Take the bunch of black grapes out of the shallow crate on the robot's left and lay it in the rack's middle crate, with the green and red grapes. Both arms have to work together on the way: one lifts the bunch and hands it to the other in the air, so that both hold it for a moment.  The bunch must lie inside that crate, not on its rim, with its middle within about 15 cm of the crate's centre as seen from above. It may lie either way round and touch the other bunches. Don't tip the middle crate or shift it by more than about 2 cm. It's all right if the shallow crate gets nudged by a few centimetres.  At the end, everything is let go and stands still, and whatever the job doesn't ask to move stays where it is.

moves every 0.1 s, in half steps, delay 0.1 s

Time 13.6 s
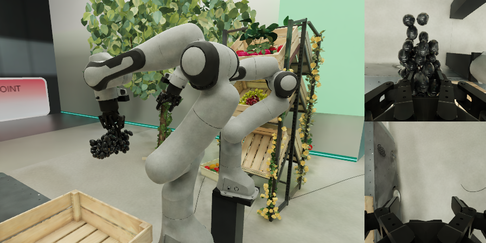C512 R470553548452586517560518578085e618515527 L427569486513599507581494442033e515497411

R476464472515458508500 L521446596507556497490
R473462471516456510500 L522448595505558497490
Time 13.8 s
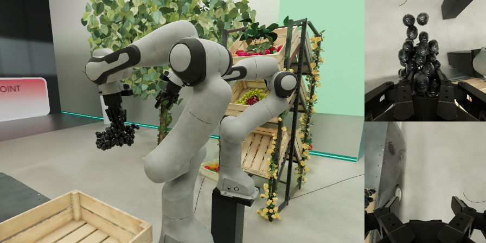C512 R467549545447584514547515587085e618515531 L429564496515599507567495426033e510495413

R476464472514456511500 L521446596505558497490
R477466473513458509500 L519446597505558497490
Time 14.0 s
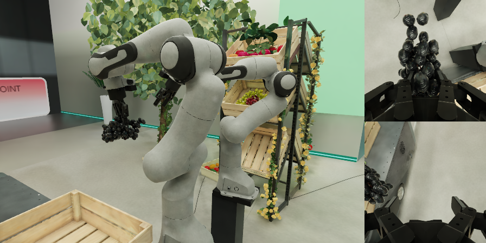C512 R464545541442581509532512594085e618515535 L432559507517598506549496413033e504494417

R477466473515460508500 L516448587505552497490
R474464472515460508500 L517452580504548498490
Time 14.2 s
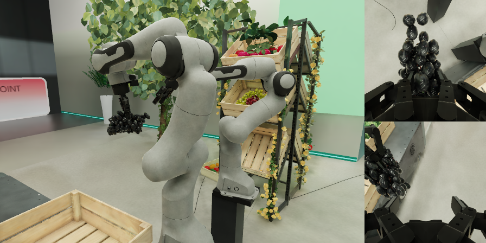C512 R462542539438579505517508598085e618515540 L433554517519598504530498405033e499493422

R478472477512468508500 L515460566503540497490
R482480484509476505500 L511464557501534497490
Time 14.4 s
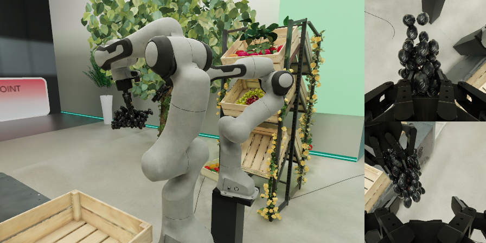C512 R460539536436577500504504600085e617515544 L435551525520598502515499401033e494492427

R490488492506484504500 L506474532502522499490
R490492493503490501500 L504480518500512500490
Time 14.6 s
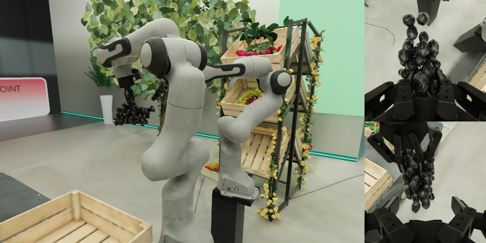C512 R459537534435576498498501600085e616515546 L436548530521598501505500400033e492493431

R496496500 L502490499
R496498500 L498494496
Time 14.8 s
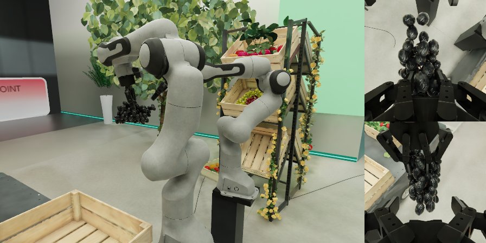C512 R458537534435576497496501600085e615515547 L437548530521598501503500400033e491493432

L498496496
L498494496
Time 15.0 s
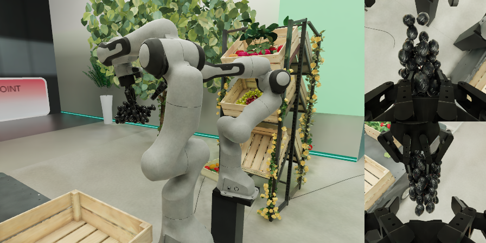C512 R458537534435576497496501600085e615514547 L436548530521598501503500400033e491493432

L498494496
L500494496
hold
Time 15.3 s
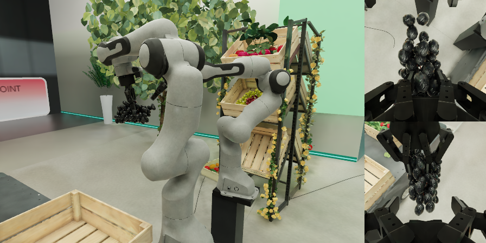C512 R458537534435576497496501600085e615514547 L436547530521598500503500400033e491493432

hold
hold
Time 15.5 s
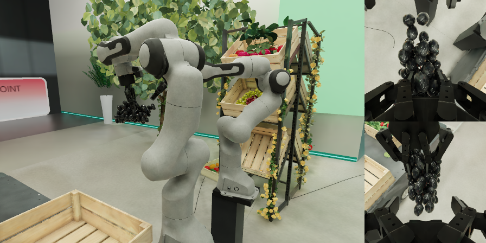C512 R458537534435576497496501600085e615514547 L436547530521598500503500400033e491493432

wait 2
R496504500
R490510498
R478522495
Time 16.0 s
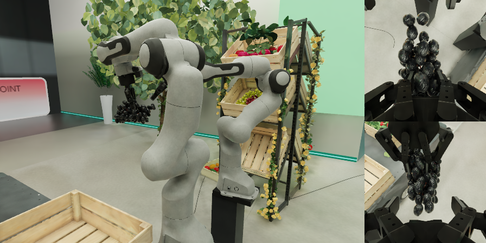C512 R458537534435576497496500600085e614513547 L436547529521598500503500400033e491493432

R467534495
R461542496500502500500
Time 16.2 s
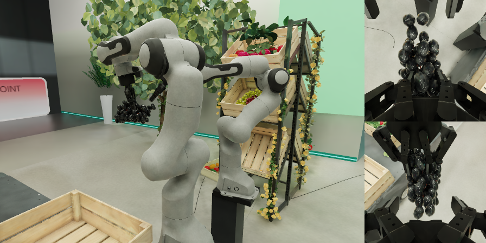C512 R453542533435576497496500600085e611511547 L436547529521598500503500400033e491493432

R461542496
R465538496
